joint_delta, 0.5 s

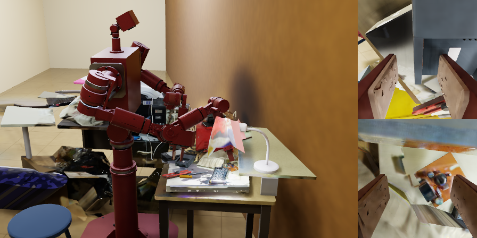R joints 158 -101 -120 -47 18 94 24, 557 -99 94, 31 3 -95, 8 -100 -1, 53. L joints 25 115 -5 -63 -69 77 -158, 301 -110 77, -9 -28 -96, 95 -30 0, 32. Camera 476 -1777 890, -9 93 -34, 99 10 0

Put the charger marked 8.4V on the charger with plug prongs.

R496503498494499499500499 L472466488421498536652542
